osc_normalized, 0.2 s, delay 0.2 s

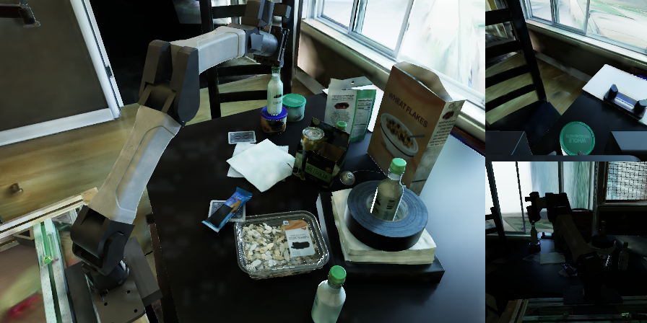R 617 314 225, 81 41 -42, 45 -89 0, 23. Camera 56 -397 634, 39 64 -66, 84 -54 -2

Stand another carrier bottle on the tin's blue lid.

[0.006, -0.004, 0.005, 0.000, 0.000, 0.000, 1.00]
